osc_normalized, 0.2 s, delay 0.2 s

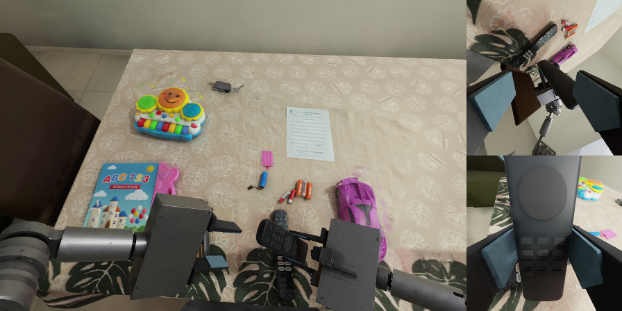R 422 -61 115, 34 80 -50, 94 -33 11, 47. L 417 82 178, 7 -81 -59, 78 -32 53, 65. Camera 374 65 608, 48 1 -88, 2 -100 0

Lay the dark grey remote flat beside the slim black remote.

[-0.010, -0.055, -0.049, -0.079, 0.163, -0.221, 0.91, 0.046, 0.098, -0.111, 0.340, -0.253, -0.169, -0.57]
